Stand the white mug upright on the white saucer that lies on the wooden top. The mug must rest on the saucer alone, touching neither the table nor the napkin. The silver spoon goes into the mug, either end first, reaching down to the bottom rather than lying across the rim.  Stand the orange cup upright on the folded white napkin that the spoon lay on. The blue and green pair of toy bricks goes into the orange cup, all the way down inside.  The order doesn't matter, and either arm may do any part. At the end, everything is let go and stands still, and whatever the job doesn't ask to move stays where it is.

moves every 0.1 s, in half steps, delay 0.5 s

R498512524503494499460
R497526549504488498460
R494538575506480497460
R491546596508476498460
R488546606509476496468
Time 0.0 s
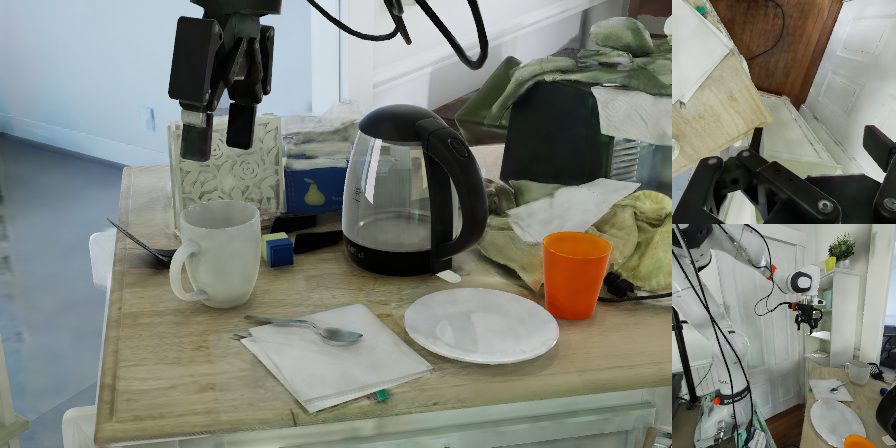C522 R475557420488598484474481405088e585469371

R487532583508482498477
R487530583509480496487
R487530587509478496500
R488534597509476496500
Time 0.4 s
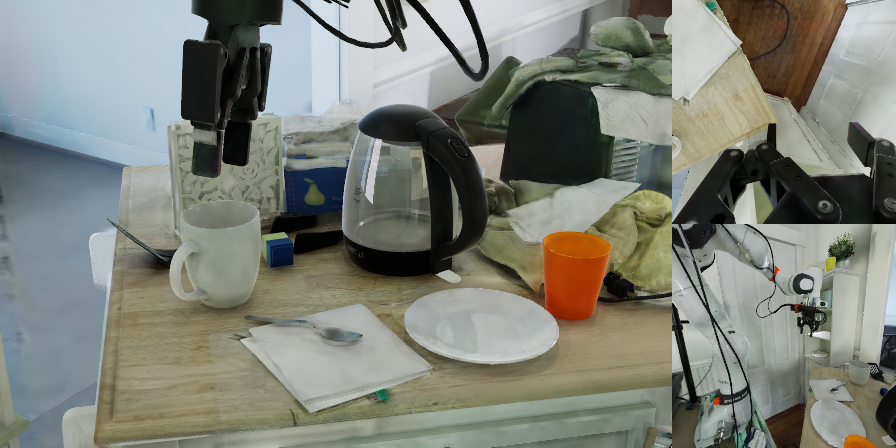C522 R476562428490598485482483403052e581468374

R490528582508482498500
R490532586509482496500
R489534591509478496500
R489538600511476497500
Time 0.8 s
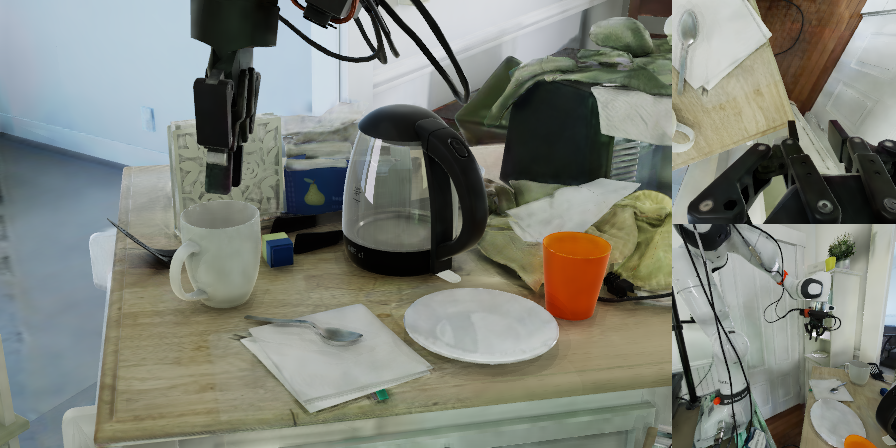C522 R474567437492599487489486402034e574468378

R492528583509480496500
R491532587509480496500
R489532591509478496500
R489536600509476496500
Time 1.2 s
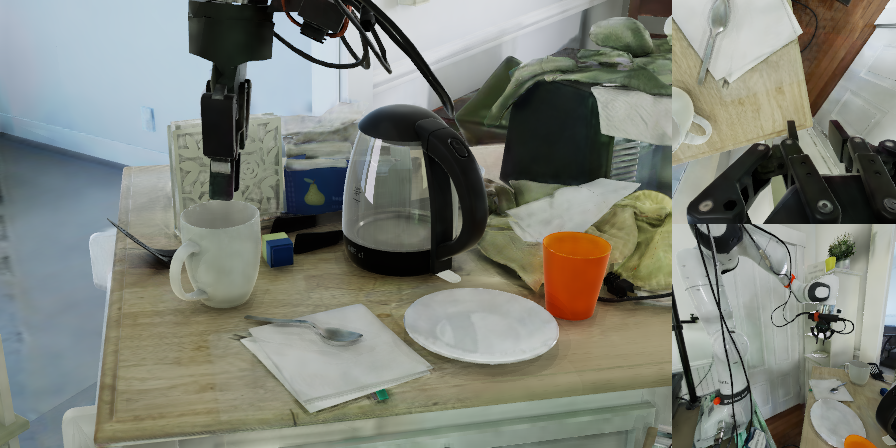C522 R473573448494599489500489401034e565468383

R492530583509482496500
R490532586509482496500
R489532584508480498500
R489530584508480498500
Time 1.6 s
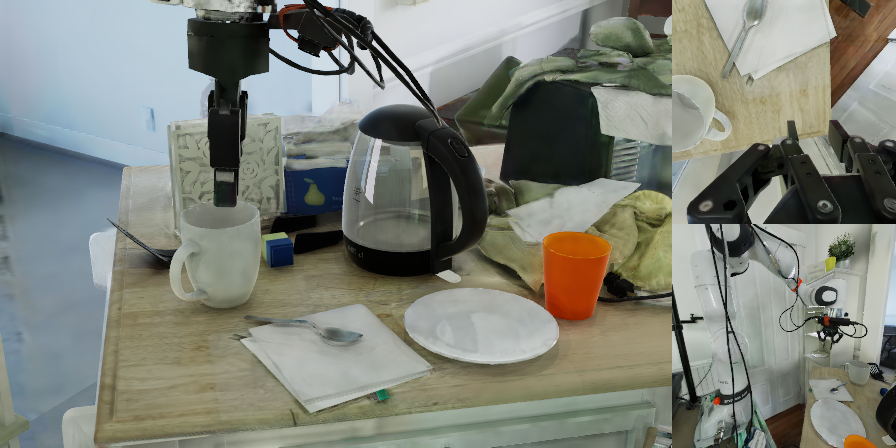C522 R473577457496600492508492401034e558469386

R490528577506482497500
R490520561505486499500
R488516553504488500500
R489512547503490502500
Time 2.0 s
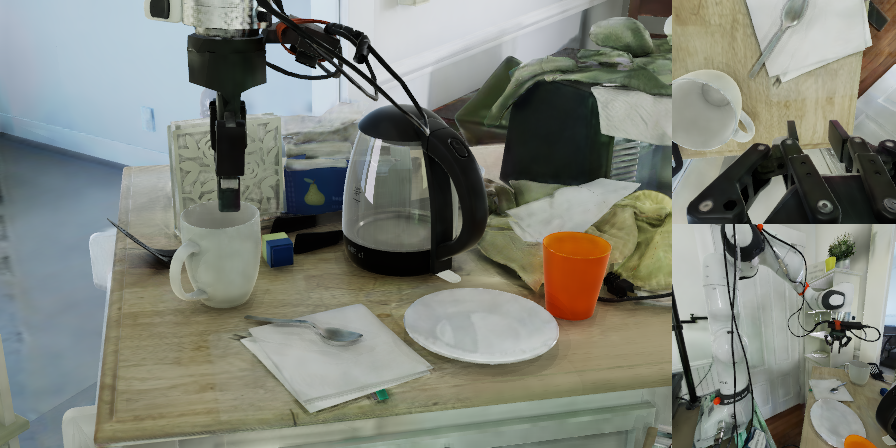C522 R472583469498600496518496402034e550472391

R489510542502492501500
R491508539502492501500
R491508536502494501500
R492508534502494501500
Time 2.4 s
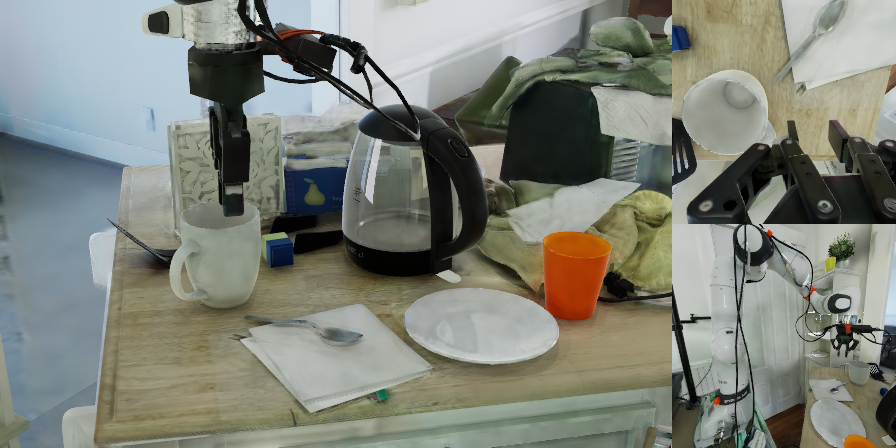C522 R472587476500600498525498403034e545474395

R491506532501494503500
R491506532501494503500
R492504526
R492502521
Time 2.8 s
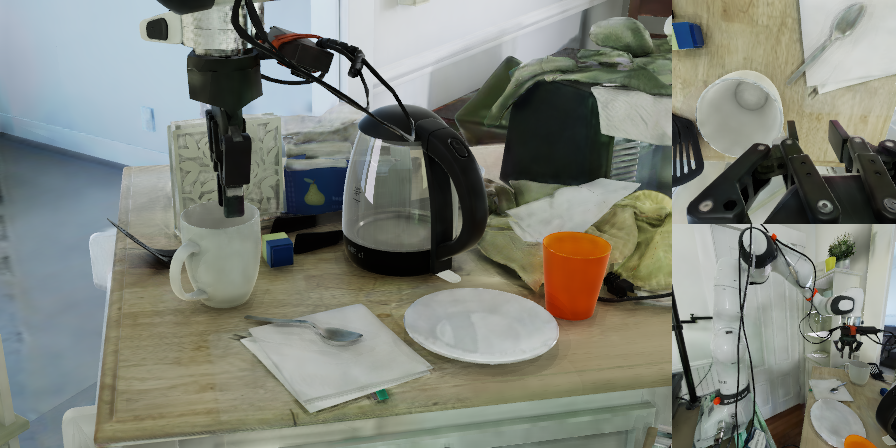C522 R471589480501600499528499404034e542476396

R493500517
R493498517
R494498515
R495498513
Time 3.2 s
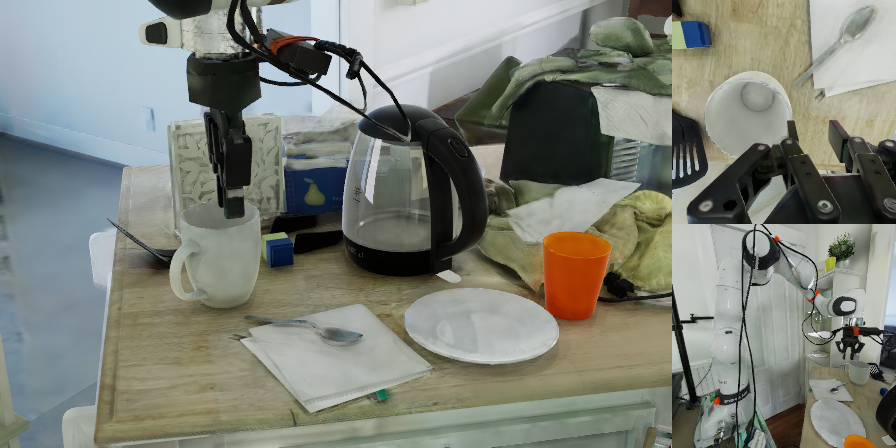C522 R471590482502600499530499404034e541476397

R497500510
R497500505
R499500502
hold
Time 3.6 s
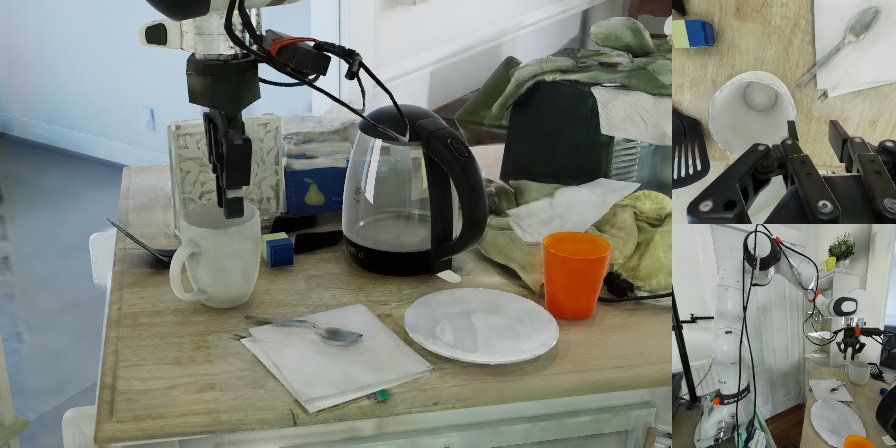C522 R471590483501600499530499405034e540477398

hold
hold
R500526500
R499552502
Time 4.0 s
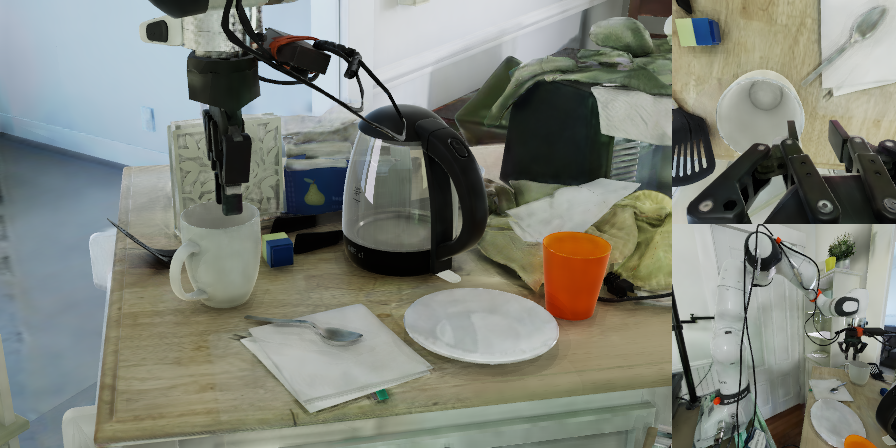C522 R470590484500600500531500405034e539477399

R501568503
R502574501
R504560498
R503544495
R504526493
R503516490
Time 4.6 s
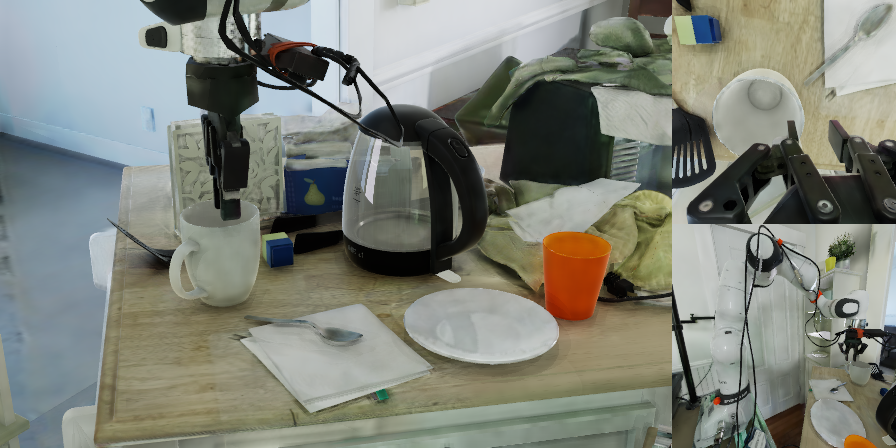C522 R469595485500600500530500405034e537479400

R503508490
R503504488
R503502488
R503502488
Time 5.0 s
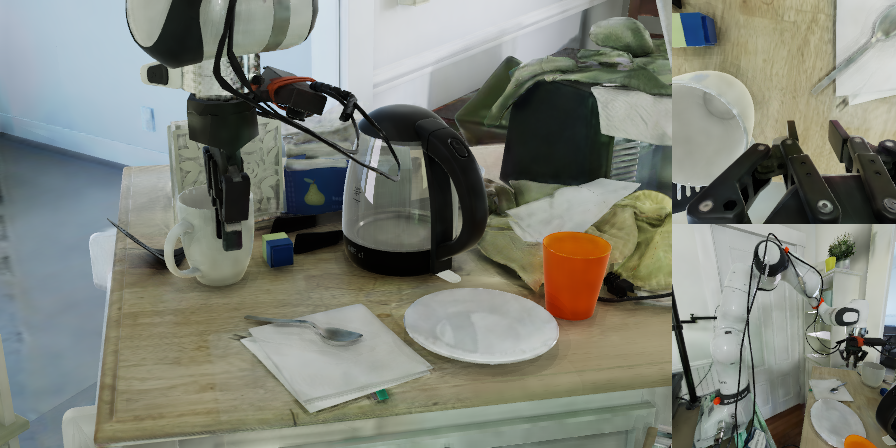C522 R470602486501600500530499405034e533481402

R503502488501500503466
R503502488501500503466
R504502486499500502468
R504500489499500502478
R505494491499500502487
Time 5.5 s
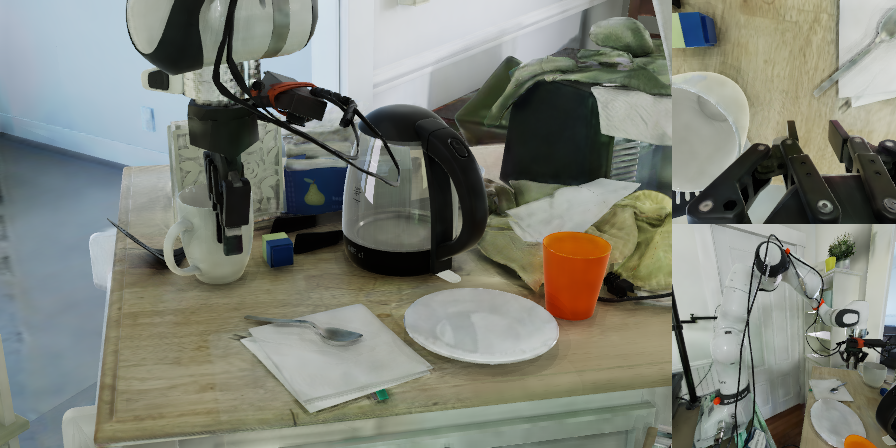C522 R470603486501600500530500405034e533482402

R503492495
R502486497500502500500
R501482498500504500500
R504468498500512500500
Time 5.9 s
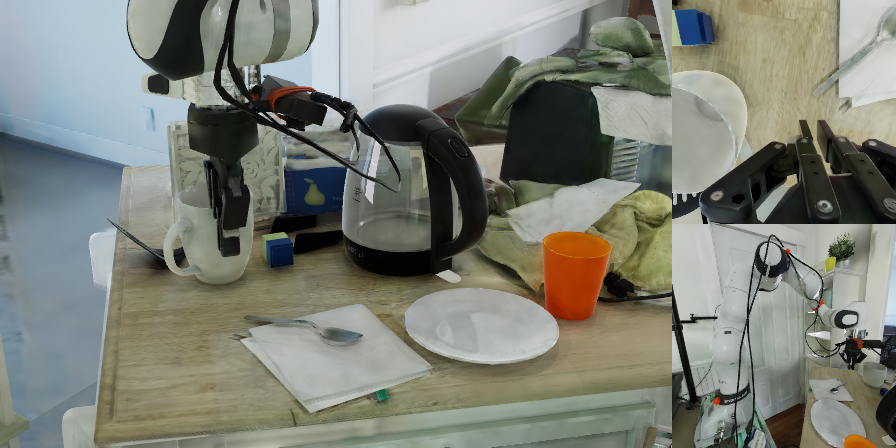C522 R470604485501600500531500405002e533481402

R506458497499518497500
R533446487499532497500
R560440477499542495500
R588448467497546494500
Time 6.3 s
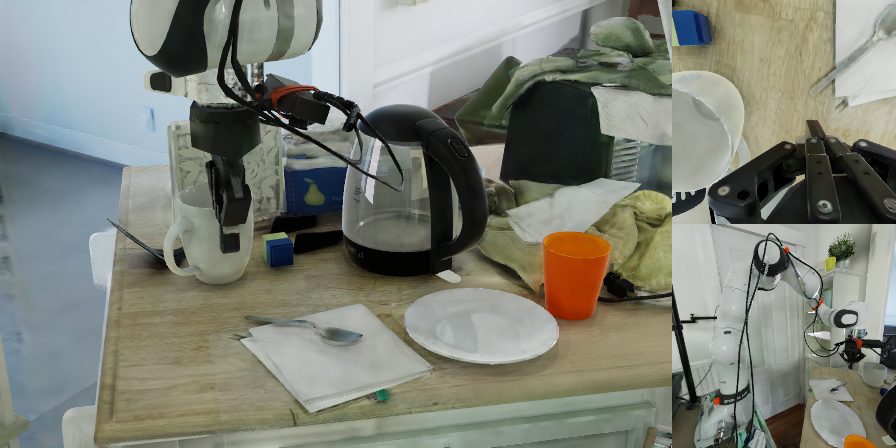C522 R470602485499600500530500405000e535481402

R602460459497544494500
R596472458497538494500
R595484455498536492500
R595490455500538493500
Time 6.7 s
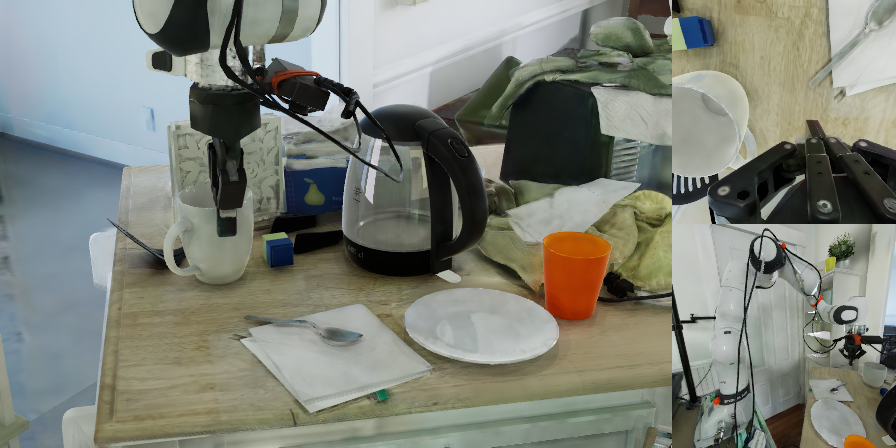C522 R471596485497600501519501402000e539478399

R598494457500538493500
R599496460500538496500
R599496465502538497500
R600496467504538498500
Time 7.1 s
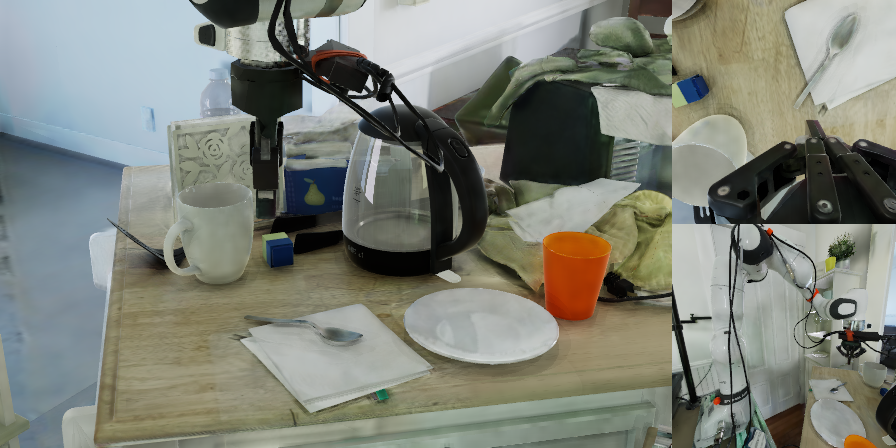C522 R484591481497600500500500400000e549473394

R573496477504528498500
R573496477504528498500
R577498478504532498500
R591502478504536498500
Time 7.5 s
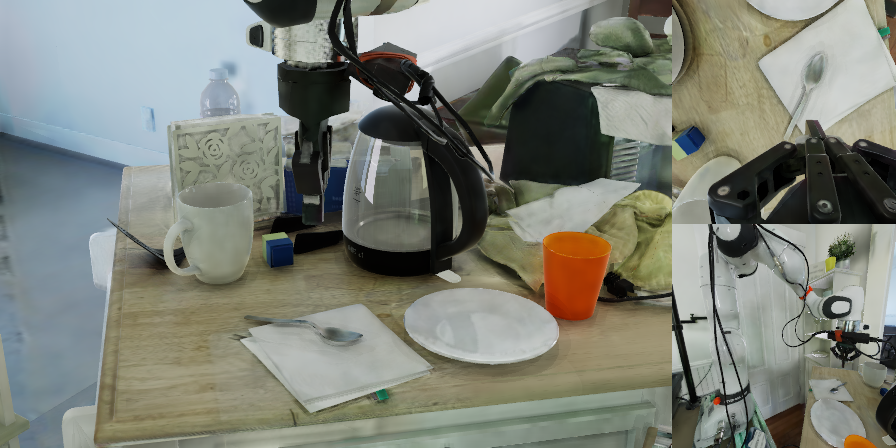C522 R497591474499600498482498402000e560470389

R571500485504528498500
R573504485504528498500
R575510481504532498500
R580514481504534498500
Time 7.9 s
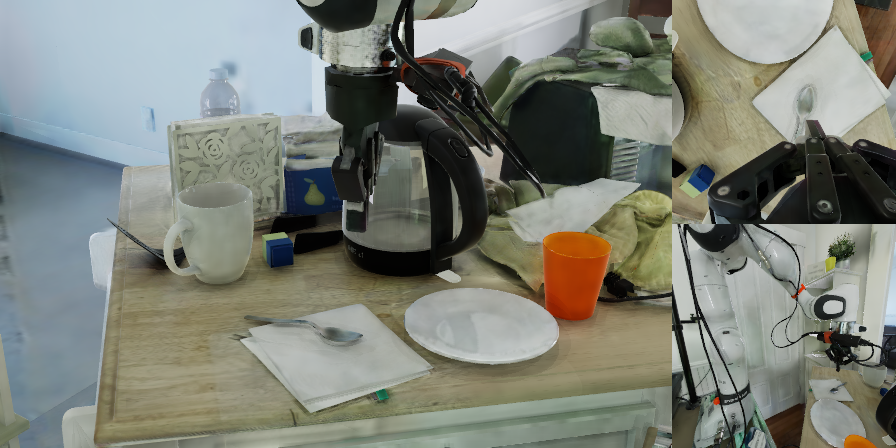C522 R508591470499600498469498405000e569468384

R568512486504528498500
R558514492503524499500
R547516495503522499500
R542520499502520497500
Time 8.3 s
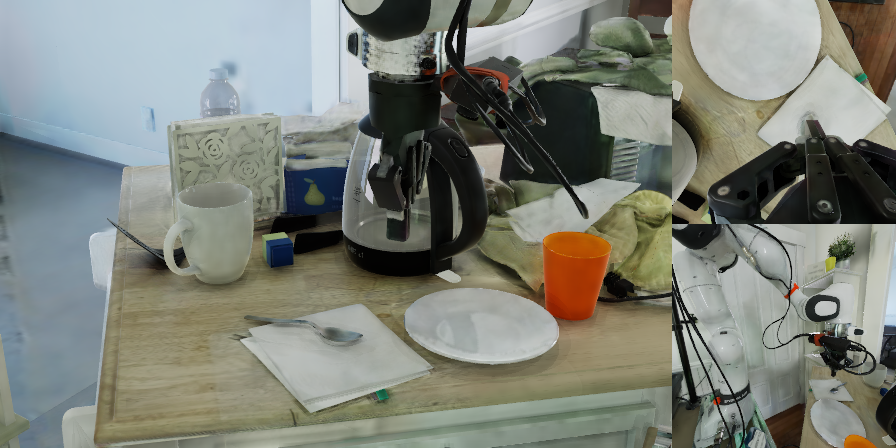C522 R520593465499600499455499411000e577468379

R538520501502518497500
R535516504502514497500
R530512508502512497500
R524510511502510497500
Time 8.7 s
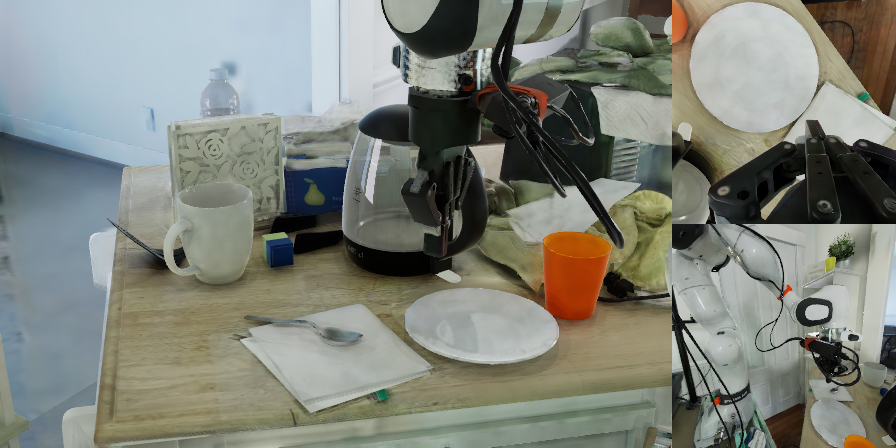C522 R528596462498600499446498416000e581468376

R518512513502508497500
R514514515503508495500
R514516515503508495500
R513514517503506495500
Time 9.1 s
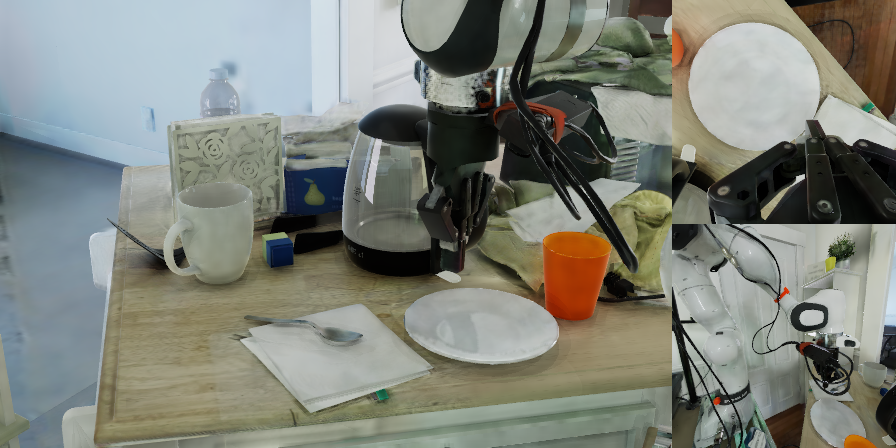C522 R531599460498600499442498418000e582469375

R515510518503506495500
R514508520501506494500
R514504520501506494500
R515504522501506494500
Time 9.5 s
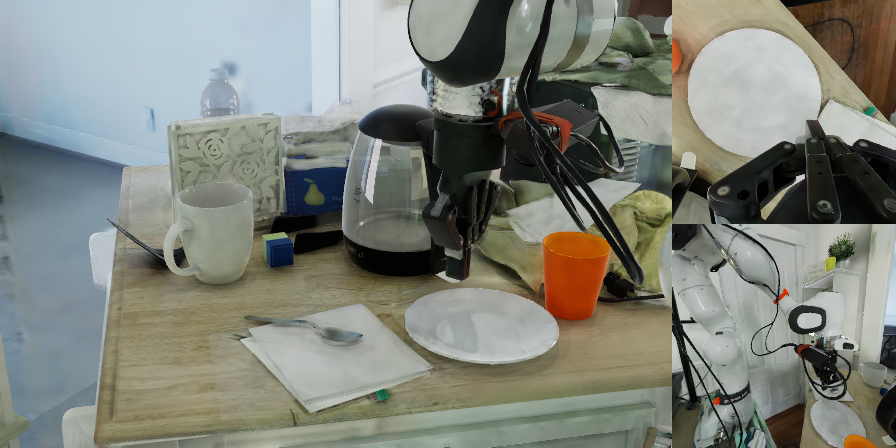C522 R531600460498600499441498419000e582469375

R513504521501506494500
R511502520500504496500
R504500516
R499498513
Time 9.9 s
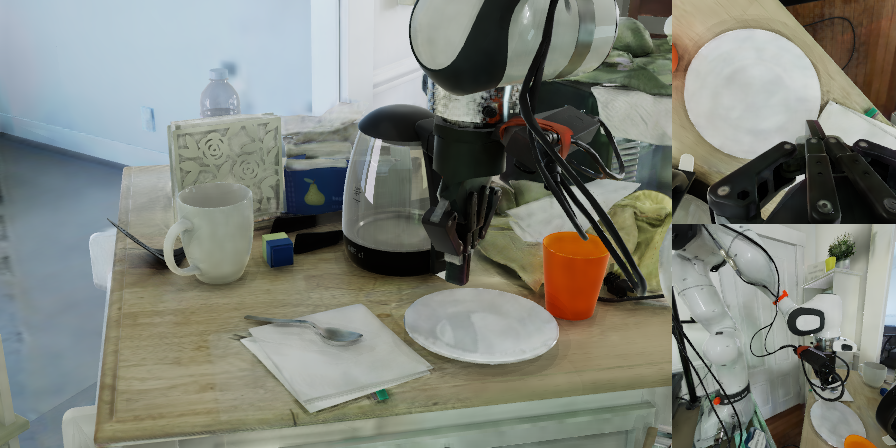C522 R531601459498600500441498419000e582469375

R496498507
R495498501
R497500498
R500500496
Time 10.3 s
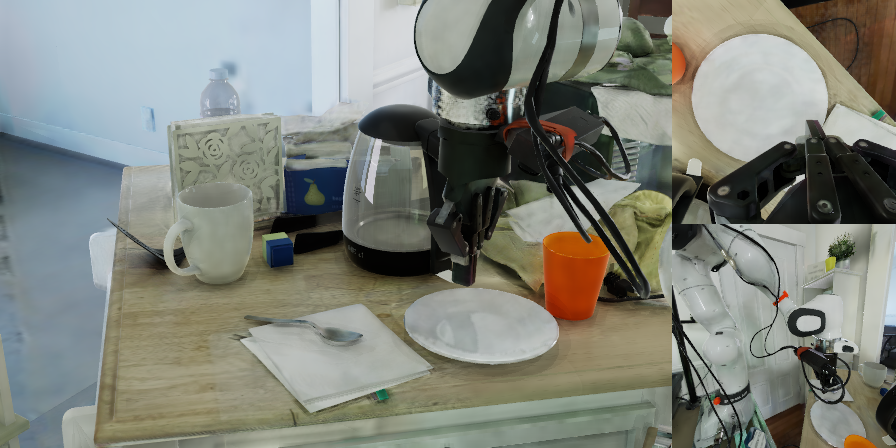C522 R534602461499600500440500420000e581468376

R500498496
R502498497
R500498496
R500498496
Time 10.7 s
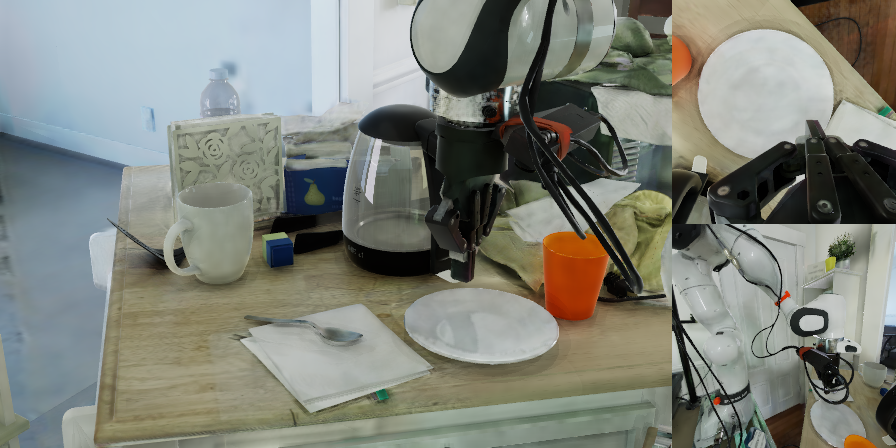C522 R533602462500600500440500420000e580468377

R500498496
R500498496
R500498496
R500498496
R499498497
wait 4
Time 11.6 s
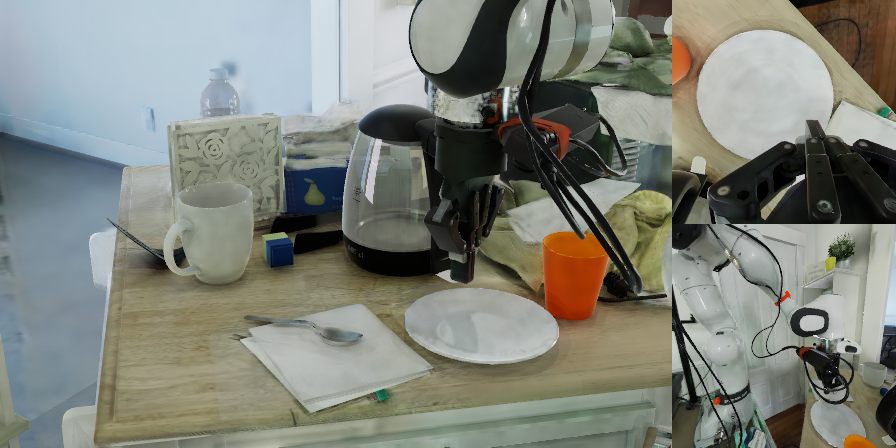C522 R533602462500600500440500420000e580468377

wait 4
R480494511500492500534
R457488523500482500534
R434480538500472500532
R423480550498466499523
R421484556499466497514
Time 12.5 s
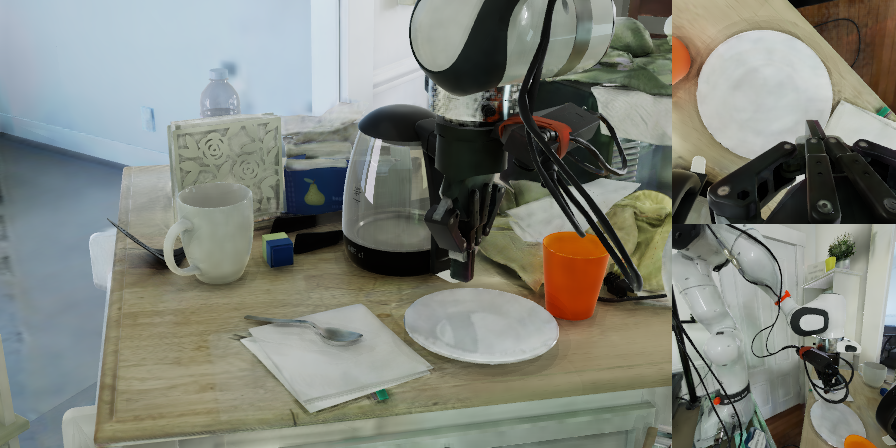C522 R533602462500600500440500420001e581468377

R421490561498466496505
R422494564498464496500
R422496564498464496500
R421498565499464495500
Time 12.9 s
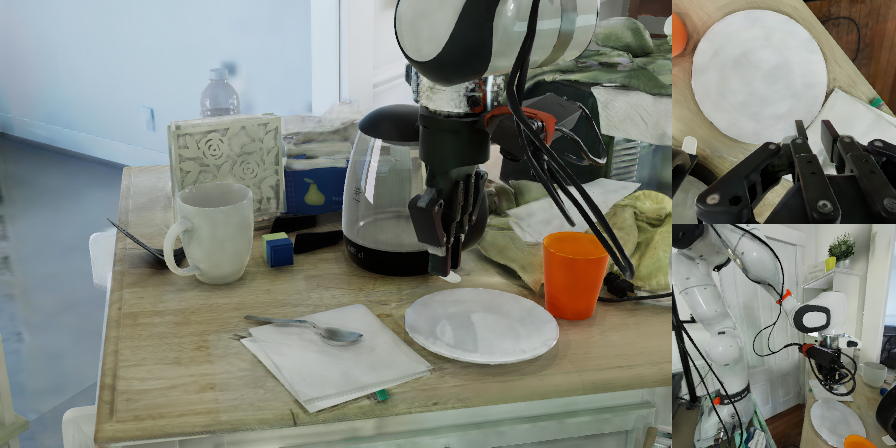C522 R525598464499600501448500414029e579468379

R420500567499464495500
R419500564499464495500
R416502565500464496500
R414504566499464497500
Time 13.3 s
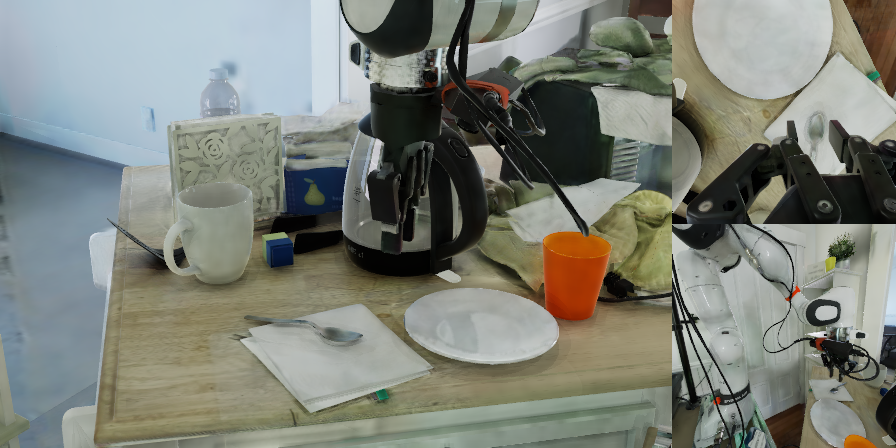C522 R512594472498600501466500406035e570468385

R415506564499464497500
R412510565498464496500
R409512565498462496500
R410514564498464496500
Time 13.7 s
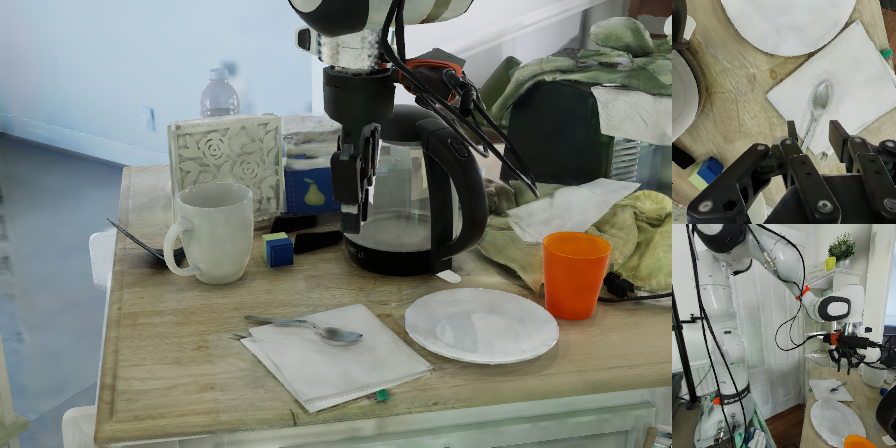C522 R502591478499600501481500402035e561470390

R410516564499464497500
R417520561499466497500
R426522557499470497500
R438524552498474496500
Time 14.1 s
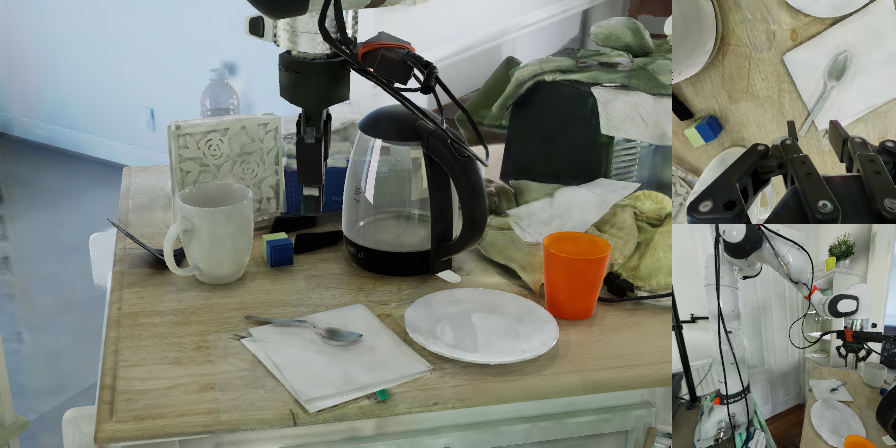C522 R491589485499600501498500400035e551472394

R455524541497482498500
R463524536497484498500
R468524532497486501500
R470524529497488501500
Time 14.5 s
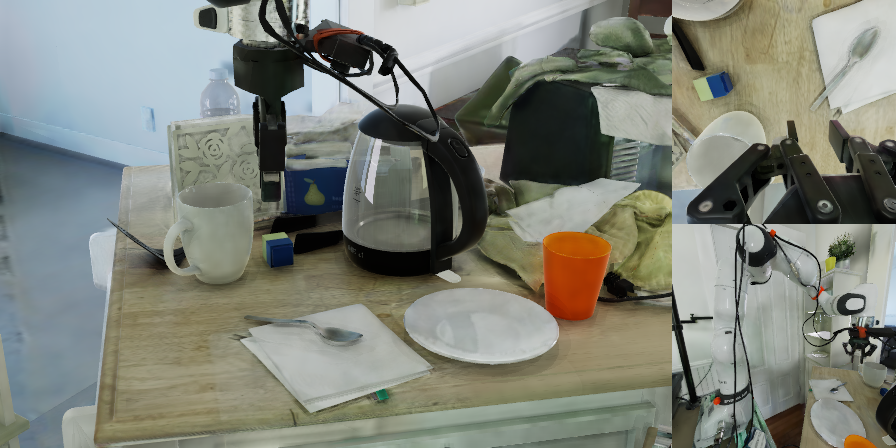C522 R479588491499600501515501401035e542476399

R471524527497490501500
R472526525497490501500
R473526523497490501500
R473526523497490501500
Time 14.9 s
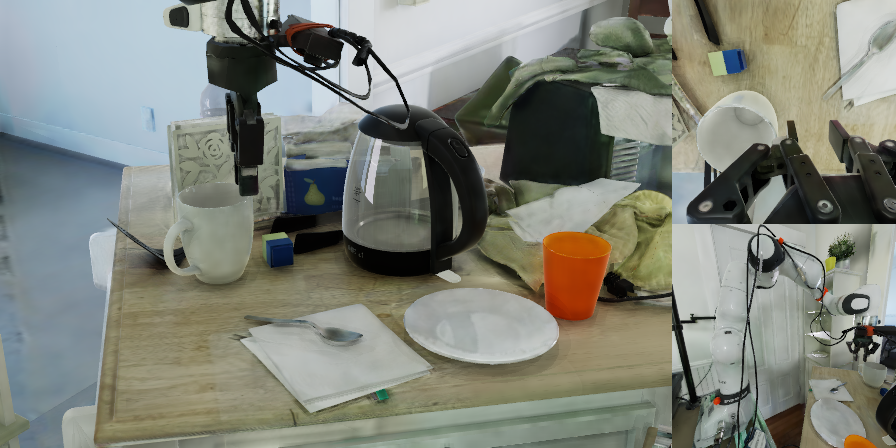C522 R474588495501600501523501403035e537480402

R478528522496492500500
R483528518496494500500
R487528515496496502500
R490528513
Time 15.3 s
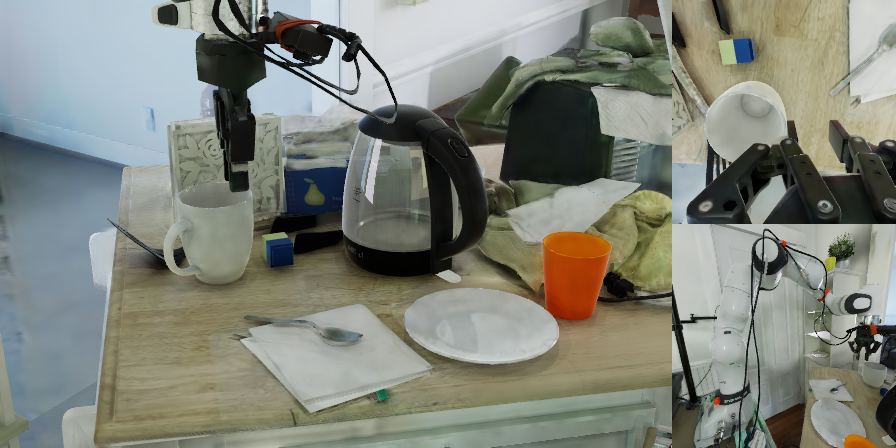C522 R470587497501600502527502404035e535481403

R491526511
R491526511
R491524511
R492518509
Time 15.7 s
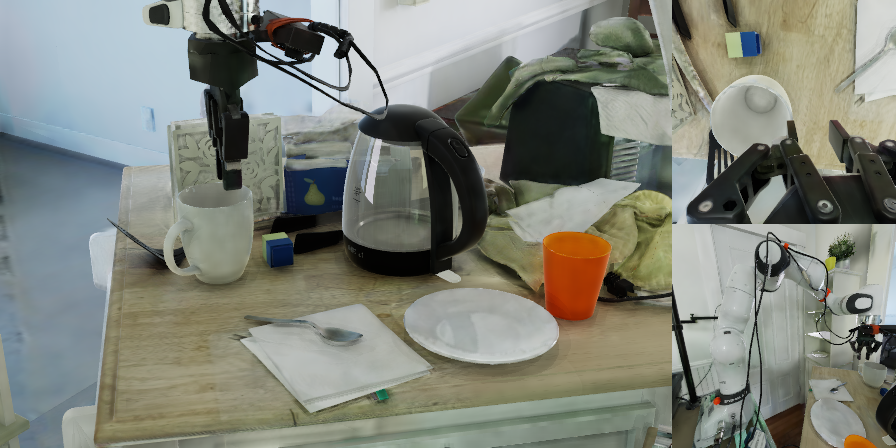C522 R469587498501600502529501404035e533482404

R493510508
R495502504
R496496502
R500494500
